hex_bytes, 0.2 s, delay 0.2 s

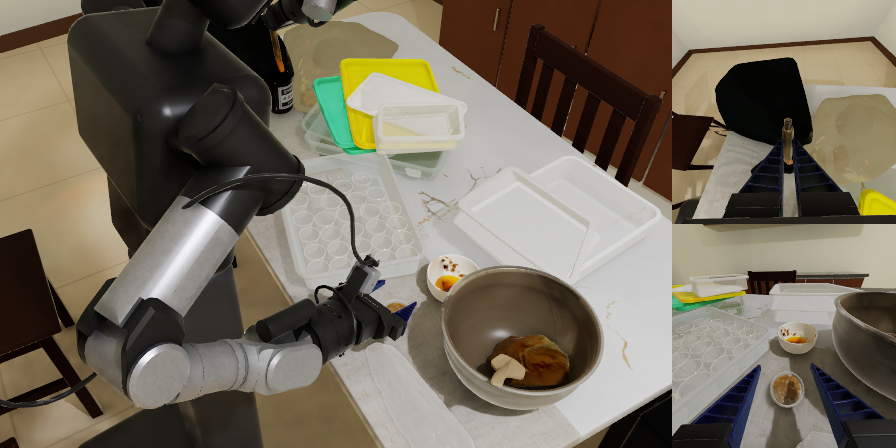R 104 899 744, 67 24 70, 72 0 -69, 72. L -156 745 1460, -47 59 65, 81 1 58, 14. Camera 978, 0 70 72, 100 1 0

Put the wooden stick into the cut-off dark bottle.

8008008008008008004AA80B8128127F580B7F3FFF
